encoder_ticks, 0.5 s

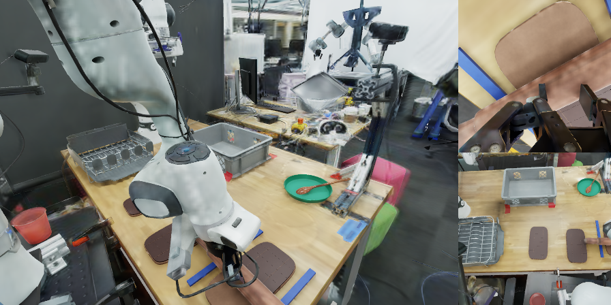R joints -41 30 14 -145 23 188 -25, 423 -238 67, 23 -6 -97, 47 88 6, 41. Camera 219 -526 546, 51 75 -43, 81 -58 -5
1577,2384,2212,396,2314,4185,1760,41

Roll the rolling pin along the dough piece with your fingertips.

1660,2435,2159,478,2329,4141,1796,42
